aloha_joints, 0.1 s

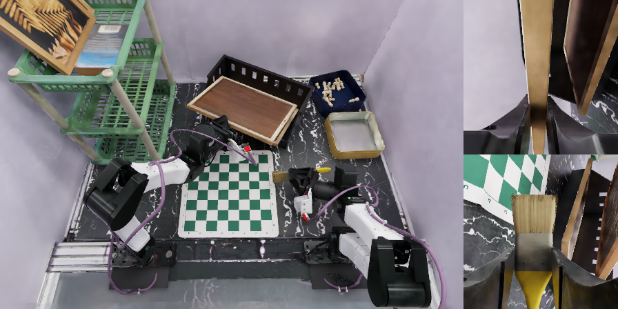R joints -1 55 9 4 -61 -107, 229 -178 85, 37 87 -32, 44 14 89, 37. L joints -38 95 46 33 -1 87, 401 44 175, 78 -57 -25, -23 12 -97, 14. Camera -183 15 948, 50 1 -86, -1 -100 -2
[-0.661, 1.659, 0.810, 0.577, -0.024, 1.525, 0.15, -0.018, 0.960, 0.153, 0.066, -1.073, -1.870, 0.40]

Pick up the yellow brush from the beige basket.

[-0.642, 1.793, 0.824, 0.731, -0.025, 1.533, 0.00, -0.018, 0.960, 0.153, 0.066, -1.073, -1.870, 0.00]
